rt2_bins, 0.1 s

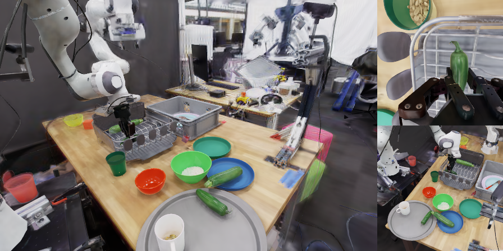R 439 275 82, 2 -18 -98, -12 98 -18, 31. Camera 238 -521 502, 50 75 -43, 81 -58 -5

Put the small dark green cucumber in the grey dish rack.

0 128 128 126 129 129 128 128
